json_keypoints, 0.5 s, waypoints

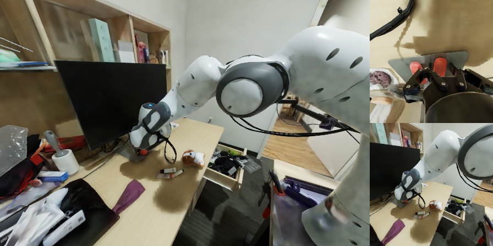R 802 38 19, 34 -1 -94, 1 100 0, 59. Camera 268 378 520, 49 -74 -45, -82 -57 4
{"arm": {"points": [761.2, 38.9, 132.3, 801.5, -1.0, 19.5, 802.1, 77.6, 19.3]}}

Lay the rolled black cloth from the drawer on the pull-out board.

{"arm": {"points": [722.9, 23.2, 191.3, 763.0, -25.6, 78.1, 759.6, 72.6, 77.1]}}
